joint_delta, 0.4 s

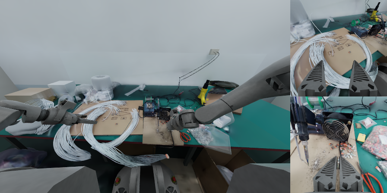R joints 47 -48 -159 -135 126 20 -48, 357 -189 30, 57 2 -82, 4 -100 0, 9. L joints 96 54 -43 -119 -25 59 -57, 333 419 144, 61 -36 -71, -50 -87 0, 119. Base. Camera -129 24 586, 88 -2 -47, -2 -100 1

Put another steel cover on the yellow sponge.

R499500500502494499499499 B500500500
